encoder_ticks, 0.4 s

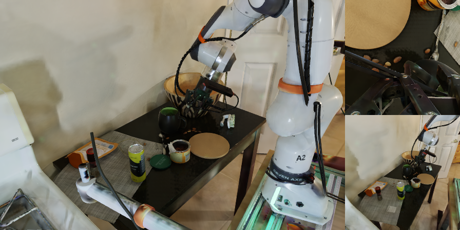R joints -23 10 -7 -137 49 138 -34, 467 -174 126, 27 40 -88, 53 70 48, 43. Camera -83 789 778, 48 -71 -52, -83 -56 -1
1784,2165,1973,490,2608,3624,1666,43

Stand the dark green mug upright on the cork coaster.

1864,2182,1982,550,2478,3690,1916,39
